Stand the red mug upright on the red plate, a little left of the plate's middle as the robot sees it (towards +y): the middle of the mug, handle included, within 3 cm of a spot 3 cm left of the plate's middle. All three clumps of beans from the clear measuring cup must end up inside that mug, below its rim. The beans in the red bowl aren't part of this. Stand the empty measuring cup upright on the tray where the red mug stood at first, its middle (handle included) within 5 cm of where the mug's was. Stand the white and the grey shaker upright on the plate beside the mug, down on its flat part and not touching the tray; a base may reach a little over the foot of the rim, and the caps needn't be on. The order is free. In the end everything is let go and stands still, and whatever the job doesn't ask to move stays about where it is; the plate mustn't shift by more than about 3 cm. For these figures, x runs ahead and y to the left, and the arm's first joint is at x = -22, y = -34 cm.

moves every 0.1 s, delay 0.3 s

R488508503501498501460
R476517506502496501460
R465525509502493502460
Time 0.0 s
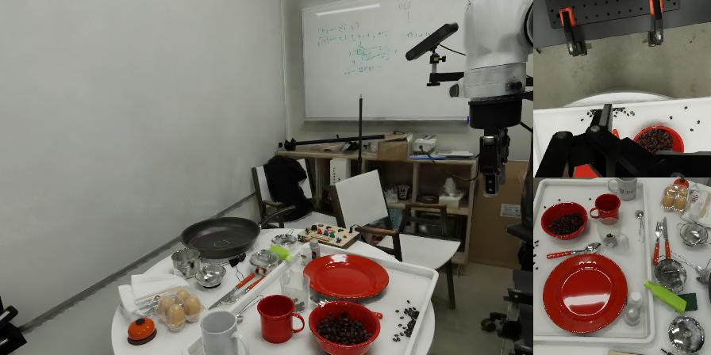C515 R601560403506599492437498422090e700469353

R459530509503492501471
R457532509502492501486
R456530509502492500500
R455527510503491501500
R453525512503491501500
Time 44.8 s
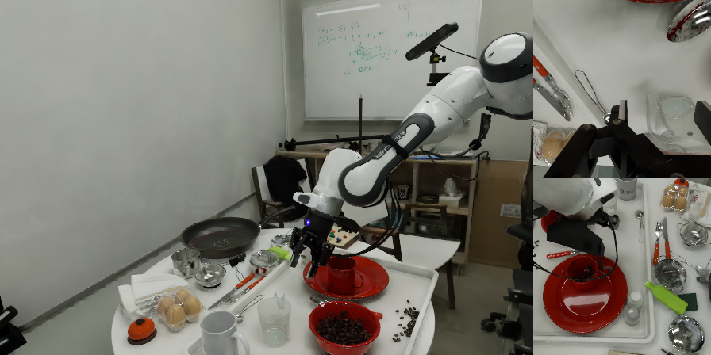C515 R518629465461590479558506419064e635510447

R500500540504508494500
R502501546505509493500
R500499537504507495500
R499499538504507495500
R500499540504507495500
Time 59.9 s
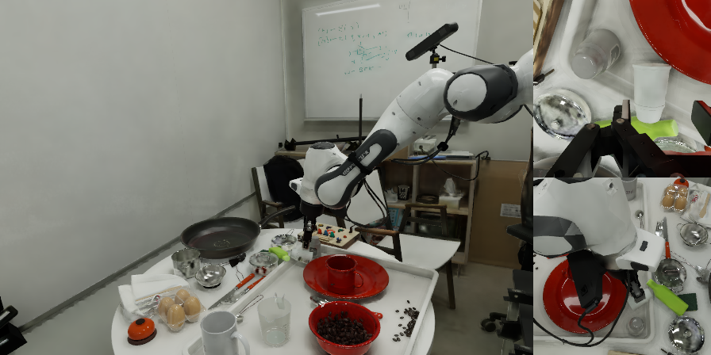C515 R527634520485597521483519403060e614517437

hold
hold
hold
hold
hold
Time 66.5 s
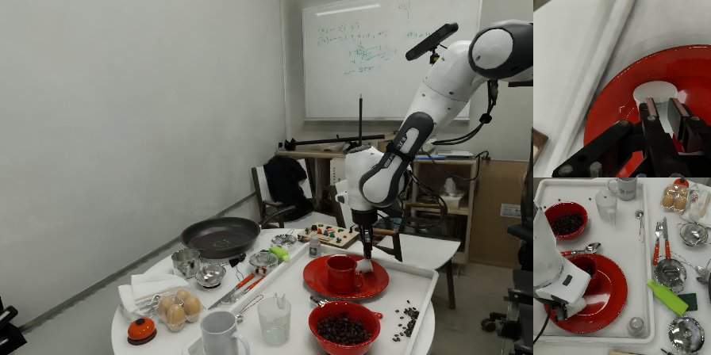C515 R574641502509600503483505402018e625497435

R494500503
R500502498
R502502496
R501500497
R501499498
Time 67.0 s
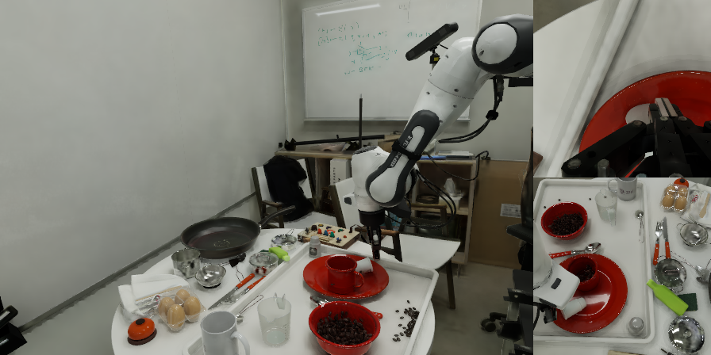C515 R580641499512599501483503401000e627495434

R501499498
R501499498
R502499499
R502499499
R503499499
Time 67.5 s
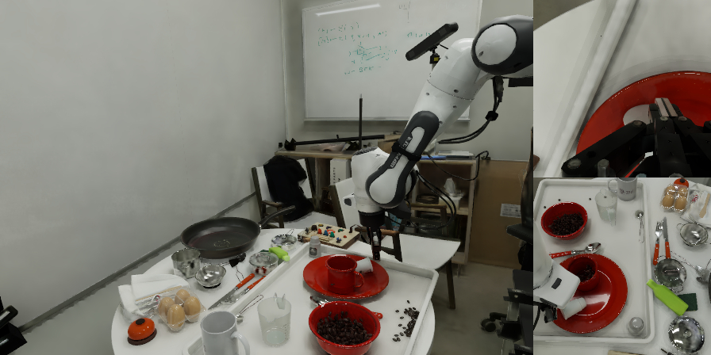C515 R580642499512599501483503401000e627495435

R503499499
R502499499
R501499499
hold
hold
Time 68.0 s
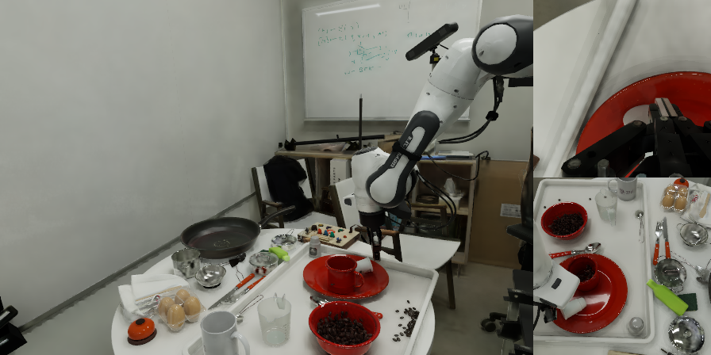C515 R580642499512599501484503401000e627495435

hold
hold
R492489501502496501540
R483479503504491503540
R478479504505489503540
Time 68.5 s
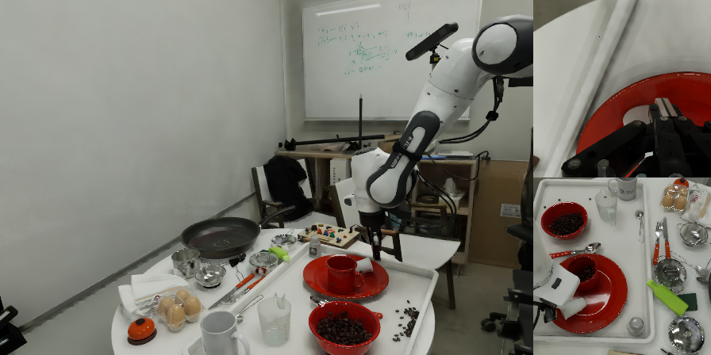C515 R580642499512599501483503401000e627495435

R479482504504489504540
R483490504504490503530
R487496504503491503518
R488499503503492503505
R488499503503492503500
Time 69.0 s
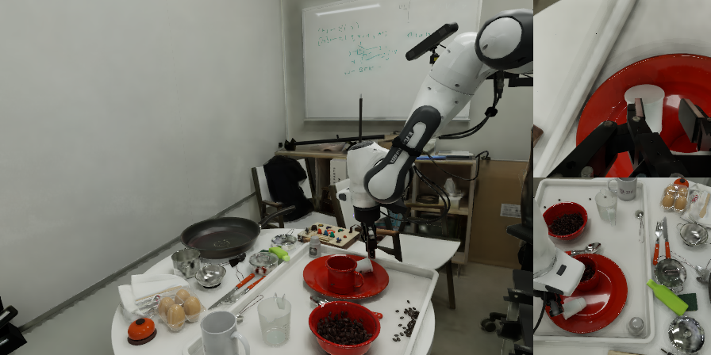C515 R574637499510599505491506401044e627493433

R487499503503492503500
R488500503503493503500
R491500503502495502500
R494501502502496502500
R495501502501496501500
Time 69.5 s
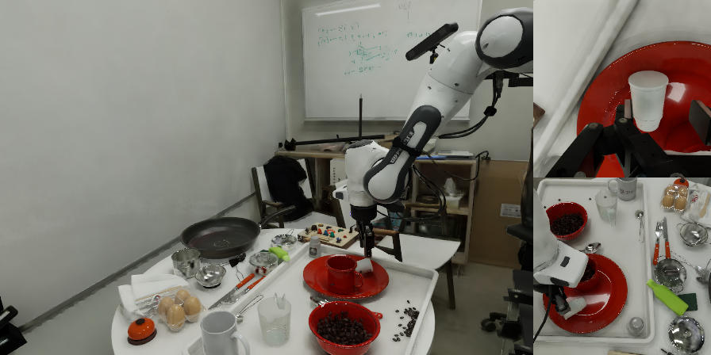C515 R571636500508599508497508400056e627493433

R496501503501496501500
R496501502501497501500
R496501502
R498502502
R499502501
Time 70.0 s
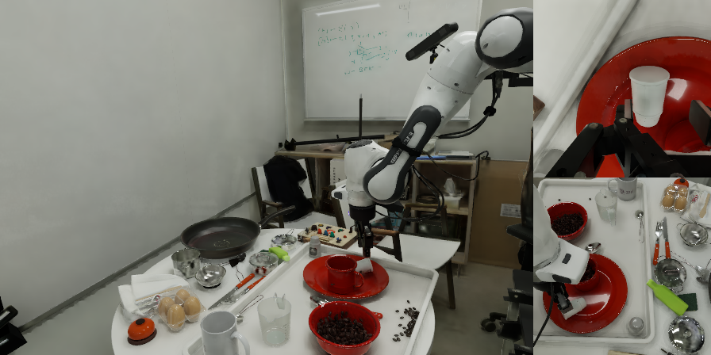C515 R570635500507599509500509400056e627493433

R500502501
R500502500
hold
hold
hold
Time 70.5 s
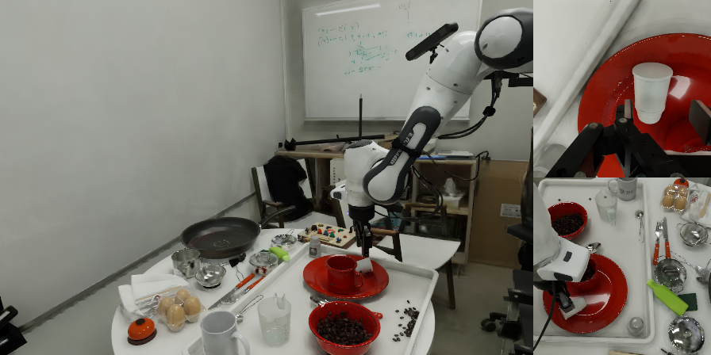C515 R569635501507599510502510401056e626493432

hold
hold
hold
R500510501500500501500
R501521503501499501500
R502529504
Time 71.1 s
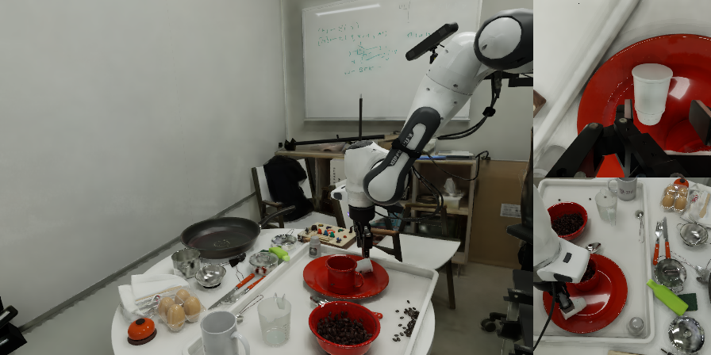C515 R569636501506599510501510401056e626493433

R502531504
R501528505501498499500
R499518507
R497513508
R497509509
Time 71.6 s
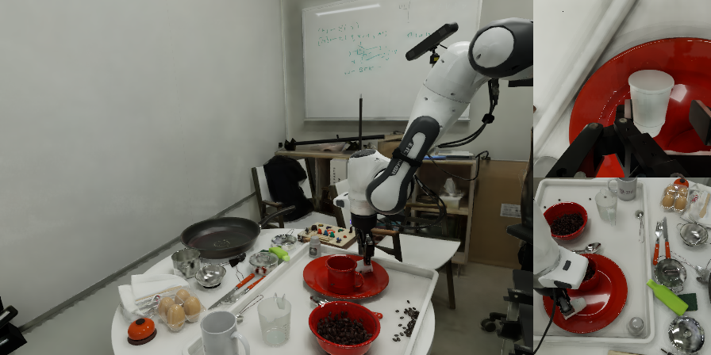C515 R571643500505599510501510400056e625497434

R498509509
R499510508502498499500
R499511508502498499500
R499512508502498499500
R498510508502498499500
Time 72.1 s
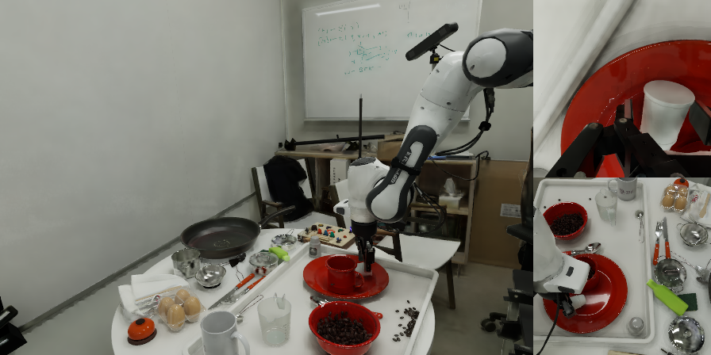C515 R571648500505599510502510400056e623501436

R498507508502498499500
R498504507502498499500
R498502507
R498501507
R499501506
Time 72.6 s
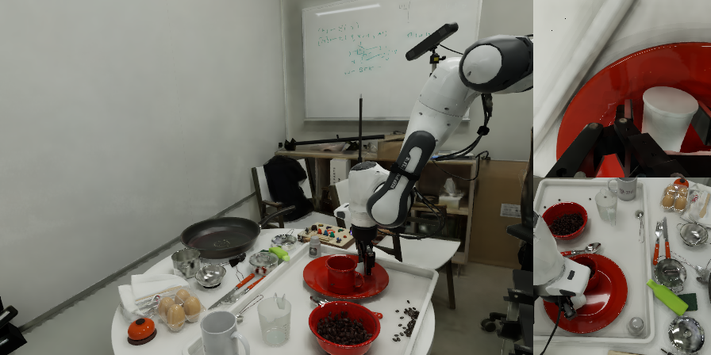C515 R571651501505599510502510401056e622503437

R500501504
R501501502
hold
hold
hold
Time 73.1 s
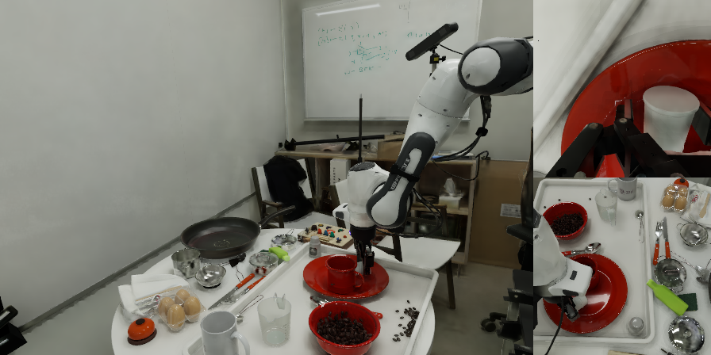C515 R570651502505599512505512401056e622504437

hold
R501499499500501500460
R501499499500501500460
R501499499500500500460
R501500498500500500460
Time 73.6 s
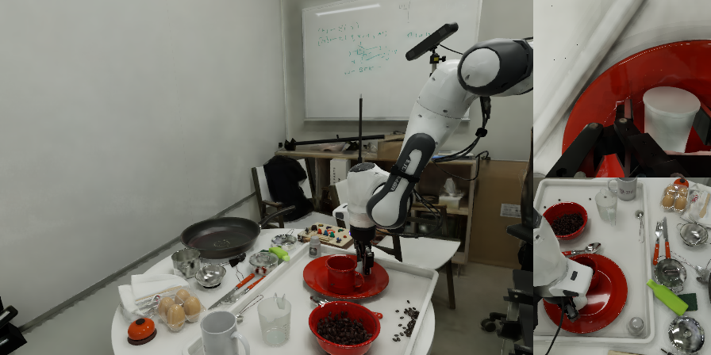C515 R570652503505599512504512401056e622504437

R501500498500500500460
R501500498500500500460
hold
hold
hold
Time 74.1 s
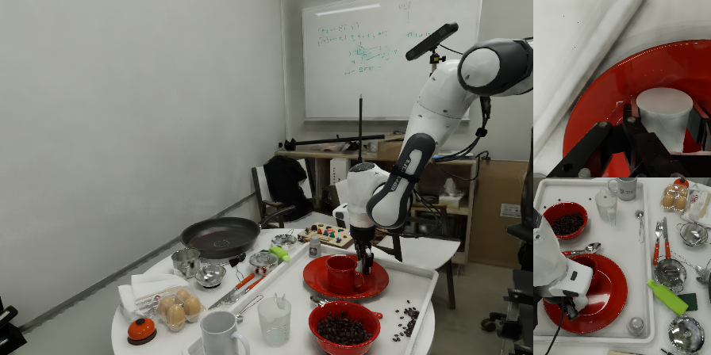C515 R570652503505599512504512401045e622504437

hold
hold
hold
hold
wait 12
R501489501
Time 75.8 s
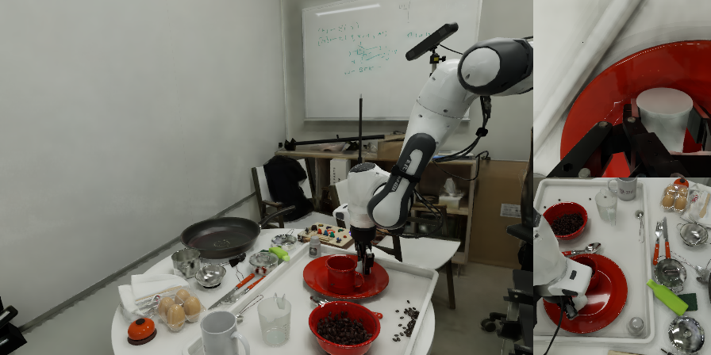C515 R571652502505599512504512401045e622504437

R502478500
R506469498
R511461496499501501490
R523467490497502502490
R535475484495503503490
R528485485495503503490
R529490483495502505490
R528493482495502506490
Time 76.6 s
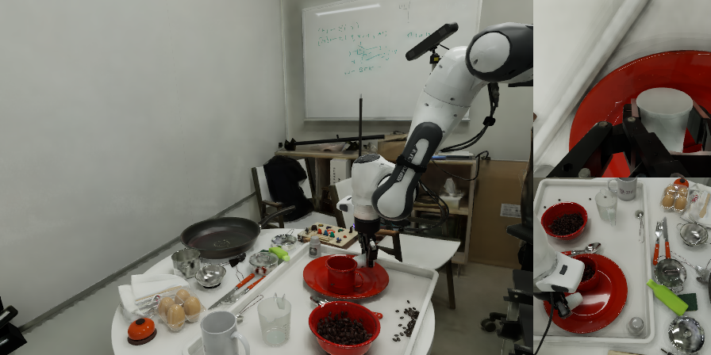C515 R573645501505599513503513401045e624498435

R519494486496501506490
R523493485496502506490
R526491484496502507490
R518490488496502506490
R522490487496502506490
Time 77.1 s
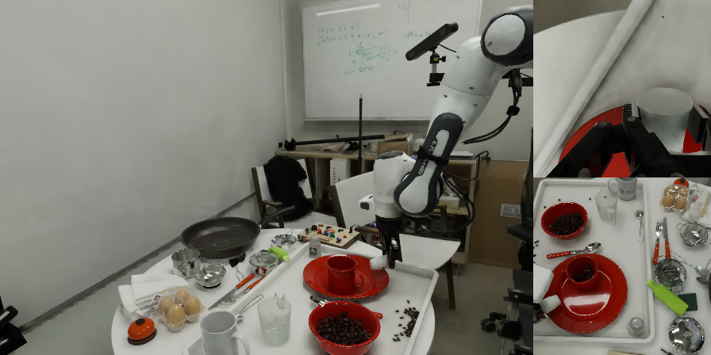C515 R587643495504600508498508400045e632491434

R524490487496502506490
R518490490497502506490
R515498492497502506490
R511503494498501506490
R507506497498501505490
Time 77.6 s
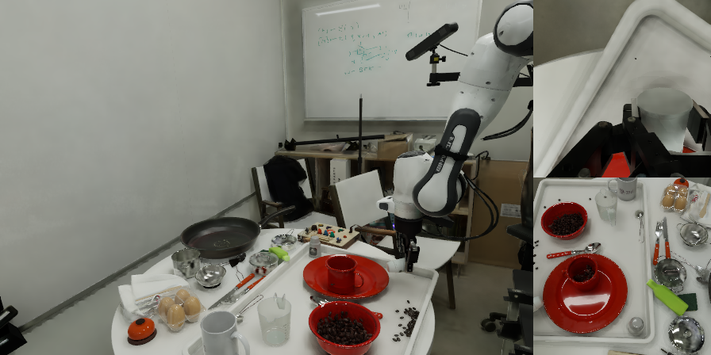C515 R599644488501600503494503400045e639487435

R501509500499500504490
R495511504499500504490
R492513508500500504490
R492514510500500504490
R492514511500500503490
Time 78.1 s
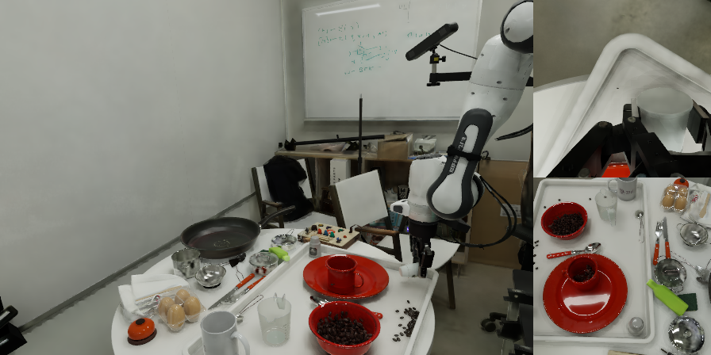C515 R606646484499600501492500400045e644486435

R493511513
R492510515
R491510516
R491511517
R491509517
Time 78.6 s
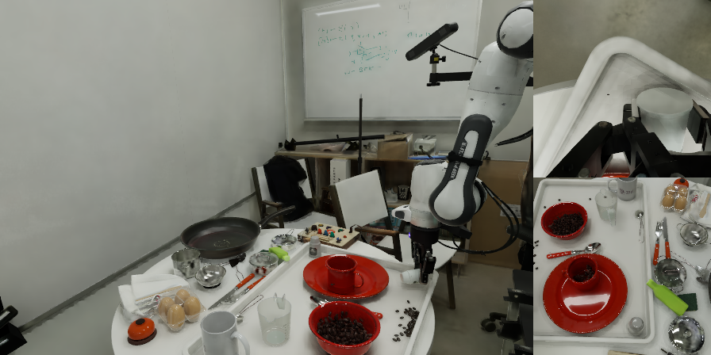C515 R606649481497600499492499400045e643489437

R490508517
R490506516
R490504516502499502490
R491503516
R491503516
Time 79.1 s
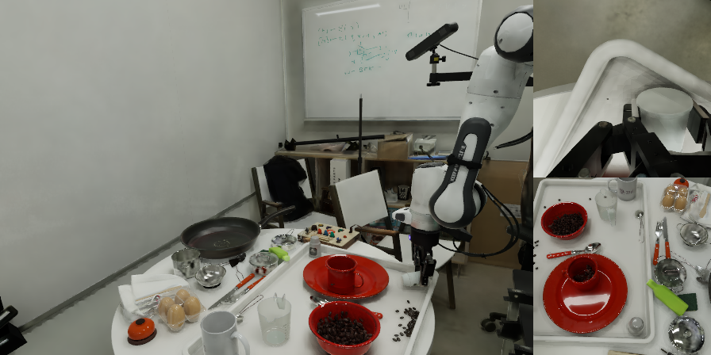C515 R606651481497600499491499400045e643490438

R492504513
R494504509
R497503505
R499502501
hold
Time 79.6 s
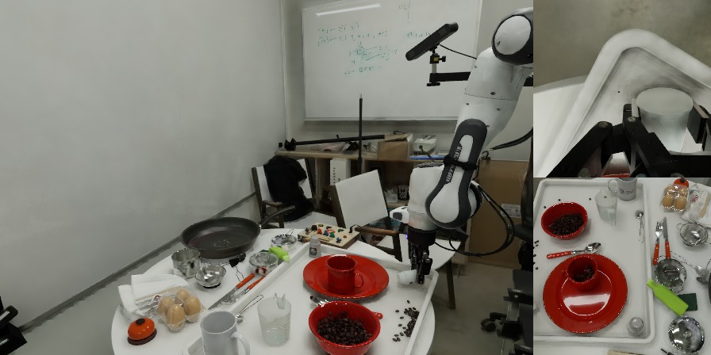C515 R605652484496600501492500400045e642491439

R501498499
R501497499
R501497499
R501497499
R501497499
R501497499
R501497499
R501497499
R501497499
R501497499
R501498498
R501498498
R502499497
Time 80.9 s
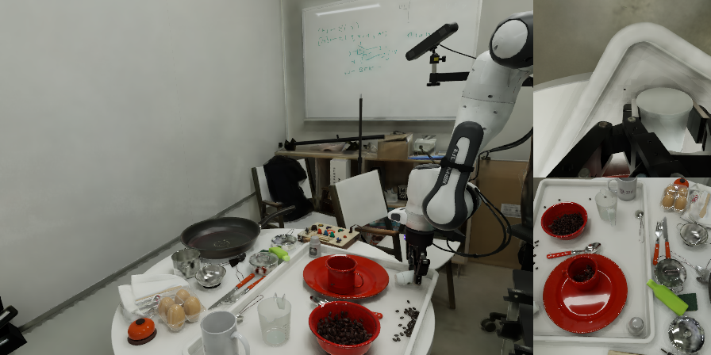C515 R604653486495600501492500400045e642493440

R502500497
R502500497
R501500498
hold
hold
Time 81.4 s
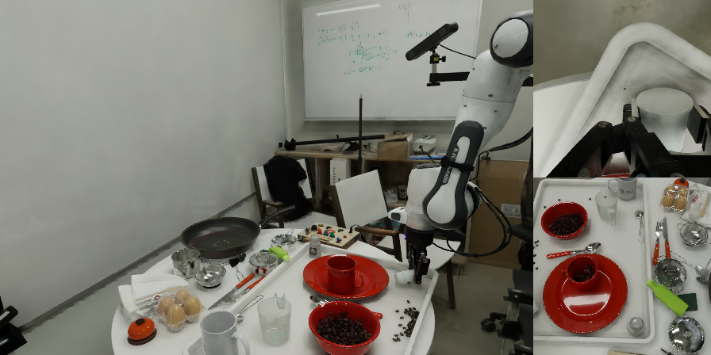C515 R604652486495600501492500400045e642492440

hold
R500500501500500500514
R500500501500500500512
R500500501500500500512
R500500500500500500509
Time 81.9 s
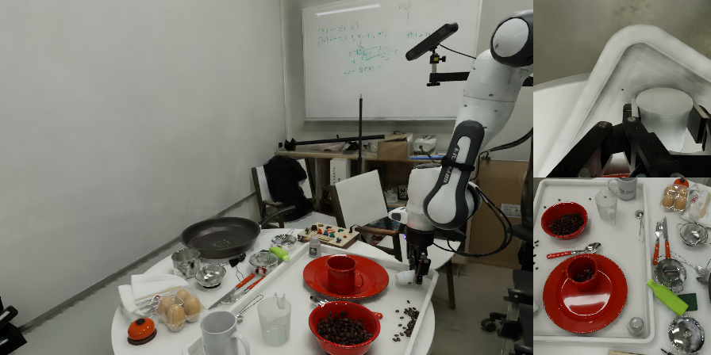C515 R604652485495600501492500400045e642492439

hold
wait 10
R500500500499500493500
R499500501499500485500
R498500502498500479500
R492498505499500475500
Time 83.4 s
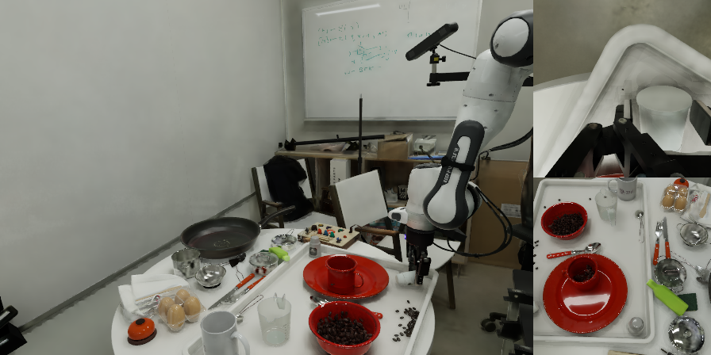C515 R604652485496600501492500400057e641492439

R489498507500500475500
R491499509501500474500
R494502511501500474500
R497506514501500474500
R498510516502500474500
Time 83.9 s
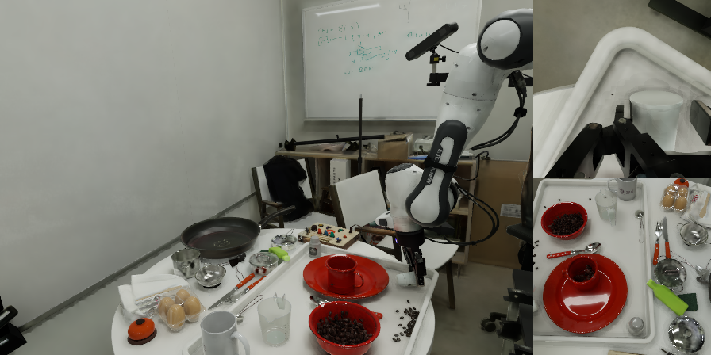C515 R604651483520598496493497400057e629492433

R498512518502499473500
R498513518503499473500
R497512519503498472500
R496511520504497472500
R496510521504497472500
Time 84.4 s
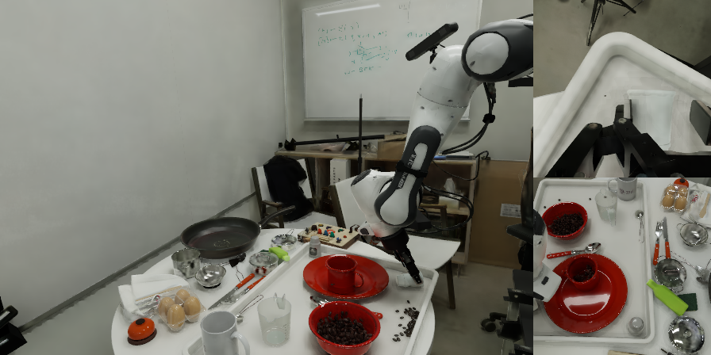C515 R604649481546589492491495400057e618496429

R496511522505497479500
R497511522506497486500
R499510521506497492500
R502505519506498494500
R502502518506498495500
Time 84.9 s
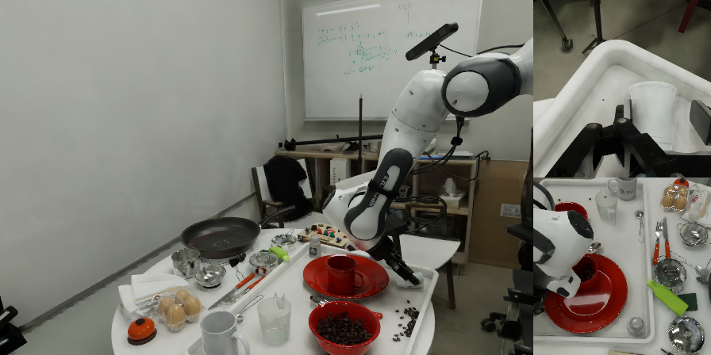C515 R603649481570571489491494401057e607511428

R501501516506498496500
R499503512505498497500
R499504507503499498500
R499504503
R499502501
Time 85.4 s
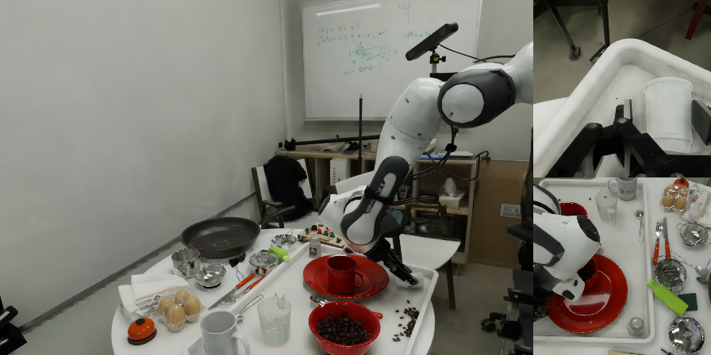C515 R603651484573568492492497400057e605515428

hold
hold
R501498500
R501498499
R501498499
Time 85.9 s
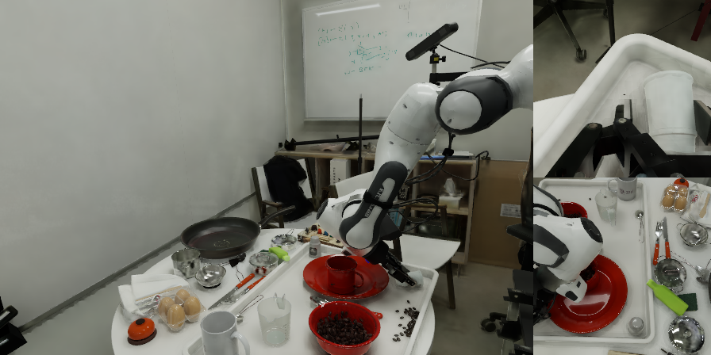C515 R602652486575566495493500400057e604518428

R501498498
R500498498
R500498498
R500498498
R500498498
R500498498
R500498498
R501499498
R501499498
R501500497
R501500497
R501500498
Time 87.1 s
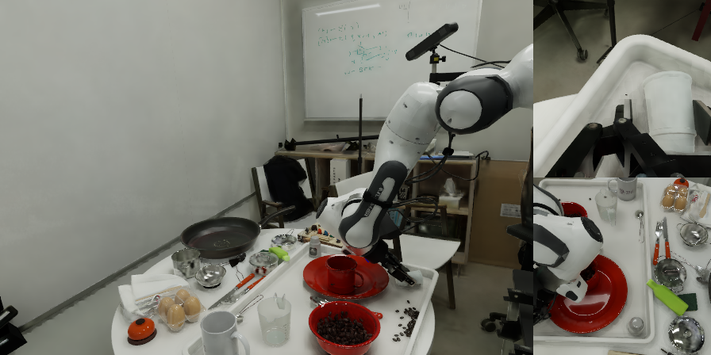C515 R602652486574567495493501400057e604518428

hold
hold
hold
hold
hold
R499501500500500500460
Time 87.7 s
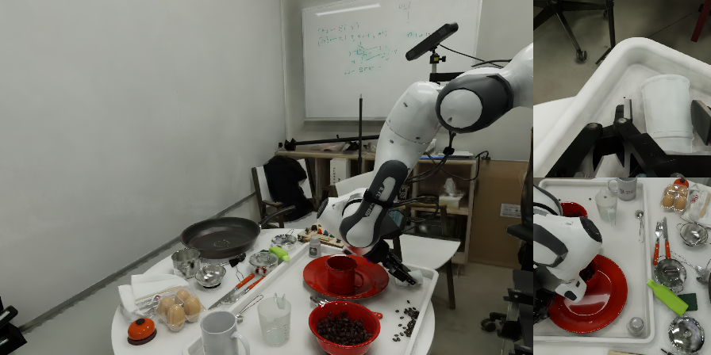C515 R603651486575566495493500400057e604517428

R500501500500500500460
R500501500500500500460
R500501500500500500460
R500501500500500500460
R500501500500500500460
hold
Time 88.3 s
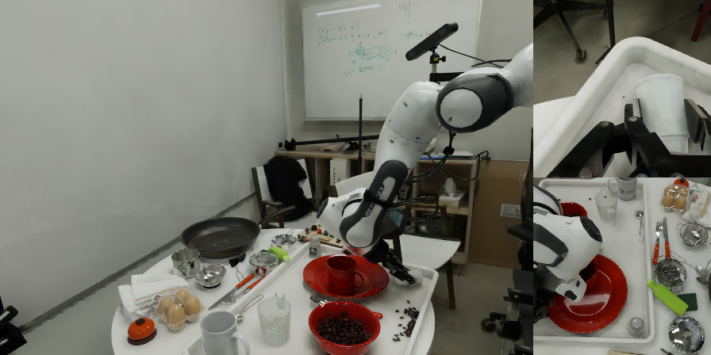C515 R603651486575566495493500400043e604517428

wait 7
R499478501
R499455501500500501490
R494449502500499509490
R490449502499499516490
R488462501499499522490
R488476499498500526490
R488488497497501528490
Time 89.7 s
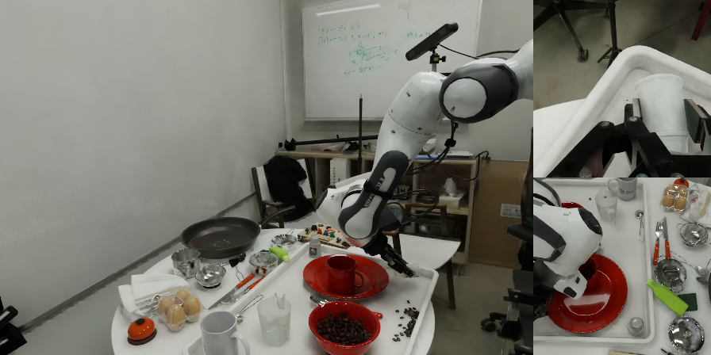C515 R601646487574568495493501400042e605513427

R487494497497501528490
R486496498497500528490
R484496499498500528490
R482495500498500528490
R482494500498500528490
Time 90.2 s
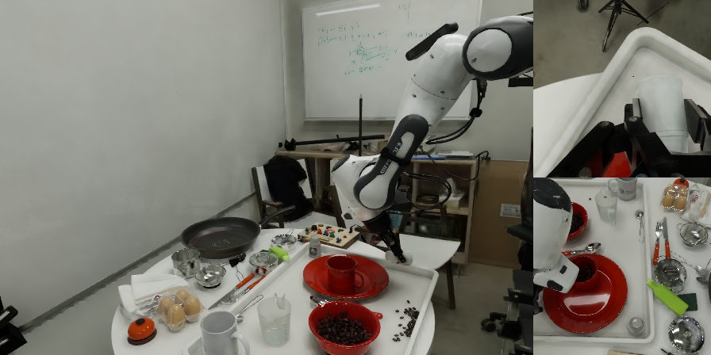C515 R595637489548588497496498400042e617494427

R482494501498500527490
R482494502499500527490
R482494503499500527490
R482495504499500527490
R482495505499500527490
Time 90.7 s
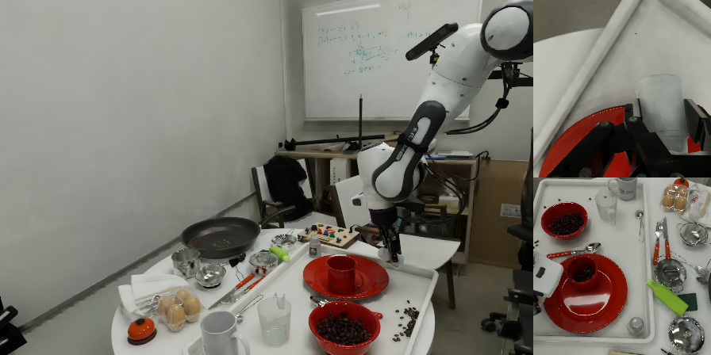C515 R588637490516599495498495400042e628488430

R483496507499501527490
R482498508499501527490
R481502509499501528490
R479505510499501528490
R478506511499501529490
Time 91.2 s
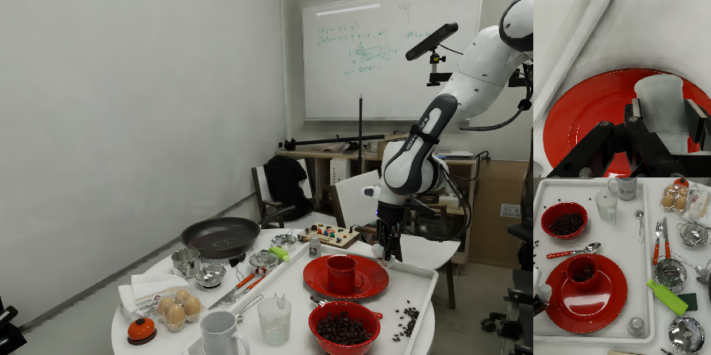C515 R581636491483598494502494400042e643488436

R476507512499502529490
R475506513499502530490
R473509514499503530490
R471512515499503531490
R474517516499504524490
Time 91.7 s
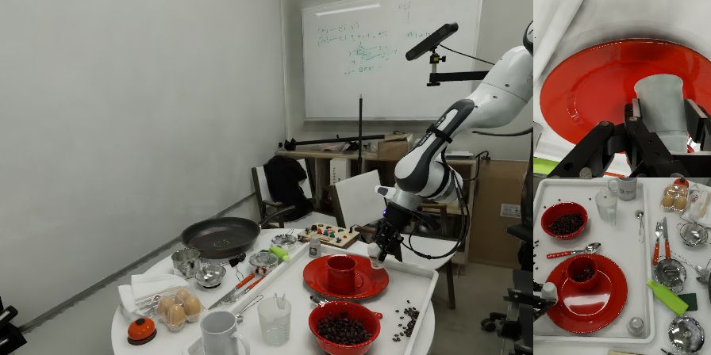C515 R576636491453588491507494400042e664498446

R478520517500504517490
R482519516501504510490
R485515514501503506490
R487510513501503504490
R490508513502502503490
